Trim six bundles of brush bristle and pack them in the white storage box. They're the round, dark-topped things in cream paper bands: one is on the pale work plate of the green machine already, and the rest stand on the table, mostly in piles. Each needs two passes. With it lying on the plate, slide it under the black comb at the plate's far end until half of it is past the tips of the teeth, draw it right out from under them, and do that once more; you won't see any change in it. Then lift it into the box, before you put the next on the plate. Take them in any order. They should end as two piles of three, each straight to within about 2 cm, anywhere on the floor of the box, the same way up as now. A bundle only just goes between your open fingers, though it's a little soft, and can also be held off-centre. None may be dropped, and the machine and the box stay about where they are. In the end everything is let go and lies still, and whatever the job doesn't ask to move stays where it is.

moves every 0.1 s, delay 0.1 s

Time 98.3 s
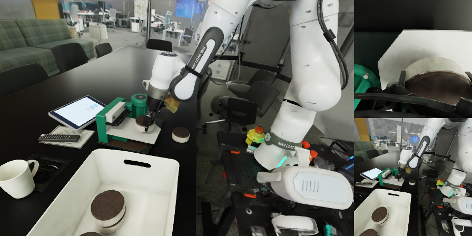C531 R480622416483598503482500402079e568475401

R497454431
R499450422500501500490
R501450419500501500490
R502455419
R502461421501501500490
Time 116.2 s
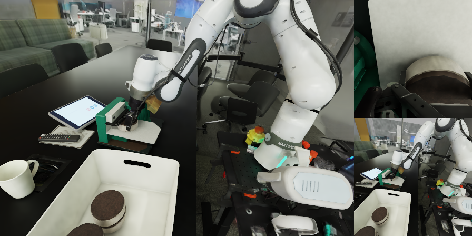C531 R461628422480598503484500401079e560490416

R568505488499503493490e520473488
R539506493499503494490e509486492
R514507497499503495490
R489508501499503496490
R470507505499503496490
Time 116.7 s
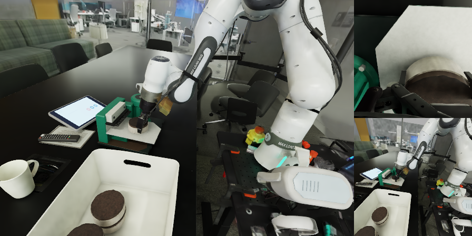C531 R472628420482598503484500401079e564485414

R453507508499502496490
R442507509498502497490
R451506506498502499490
R462505502498501501490
R477504500
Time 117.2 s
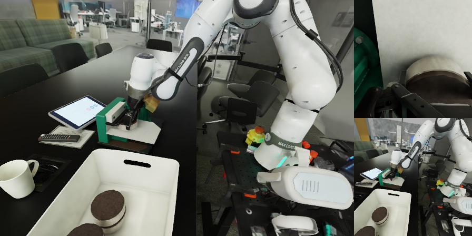C531 R457628424483598505483502402079e558491415

R487503498
R507503495498501498490
R521502492498501498490
R539502489498501498490
R557502486498501498490
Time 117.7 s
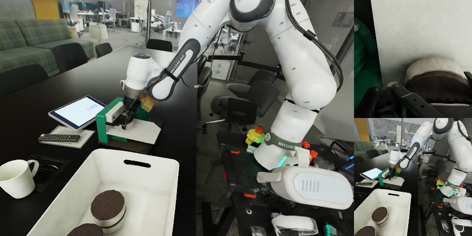C531 R454628424481598504483501401078e558492415

R573502484498502497490
R582502484499502496490
R576500486499503496490e526465484
R567499487499503496490
R552494490499503496490
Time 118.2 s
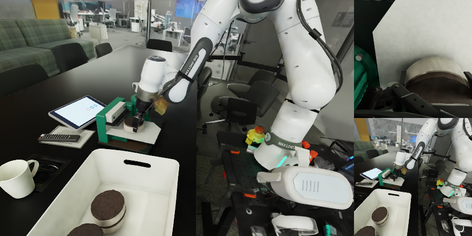C531 R469628421480598503485500401078e562486413

R540489491499503497490
R529486493499504497490
R521484495499504499490
R515485497499503499490
R513487497499503499490
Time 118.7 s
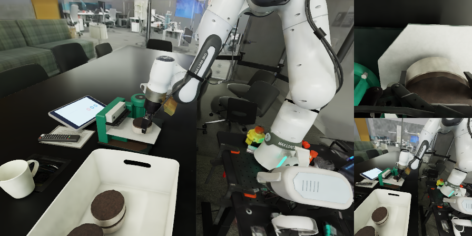C531 R478627419482598503484501401078e566481411

R512490497
R511492497
R511493496
R511493496
R510493497
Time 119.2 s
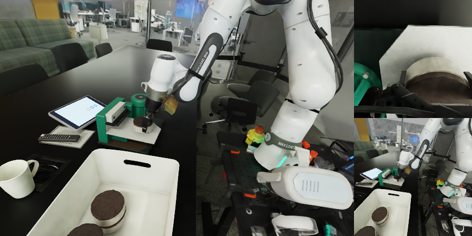C531 R478626419482598503483500402078e568479410

R508495499
R505497500
R502499501
hold
hold
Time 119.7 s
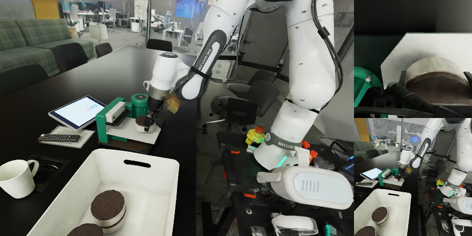C531 R481624418483599503481500402078e570477410

R498502500
R498502500
R498501500
R498501500
R498502500
R498502500
R498501500
R498492498
R497482497
R497462485
R497445474501499500490
